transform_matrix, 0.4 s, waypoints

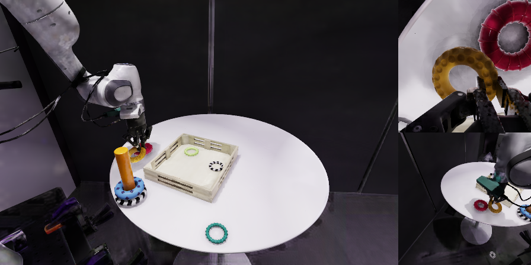R 504 208 58, 0 -4 -100, 99 12 0, 19. Camera 185 -486 528, 61 63 -48, 72 -69 -1
matrix: -0.124 0.992 0.001 0.504 0.992 0.124 -0.035 0.208 -0.035 -0.003 -0.999 0.058; gripper: 0.019

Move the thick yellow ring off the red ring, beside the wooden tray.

matrix: -0.133 0.962 -0.239 0.506 0.990 0.116 -0.082 0.170 -0.051 -0.248 -0.967 0.028; gripper: 0.000
